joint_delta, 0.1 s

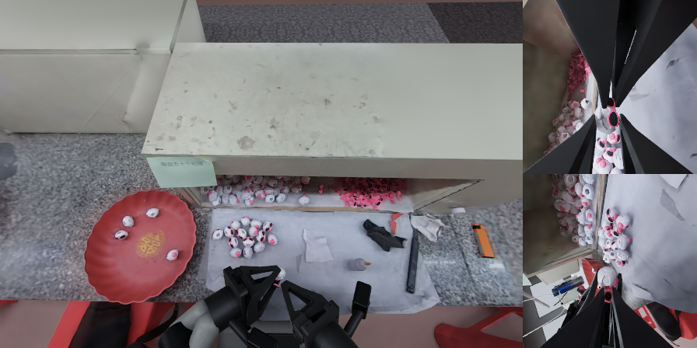R joints -12 57 -69 -132 127 -31 8, 349 1 92, 67 54 -51, -51 -16 -85, 7. L joints 16 53 -23 -125 -35 -18 -20, 370 25 75, 47 -81 -36, -64 -3 -77, 23. Camera 371 44 538, 43 2 -90, 2 -100 -1

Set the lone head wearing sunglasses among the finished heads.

R500496508511503512492495 L500500500500500500500495
